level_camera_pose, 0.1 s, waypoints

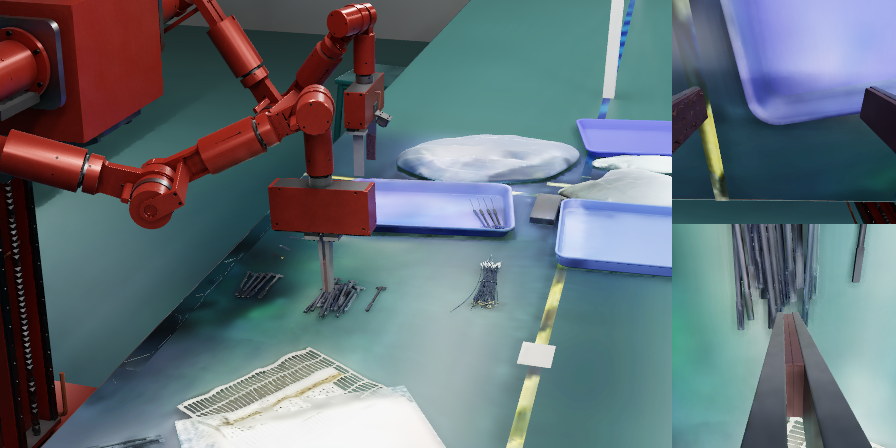R -13 775 1613, 6 100 -2, 95 -6 -30, 0. L 61 759 2153, 2 100 -1, -27 0 -96, 94. Camera 831, 0 39 92, 100 0 0
R497694653506600498595494470000 L515690788502600499473500404094

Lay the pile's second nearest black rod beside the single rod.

R492696650508600498595492470000
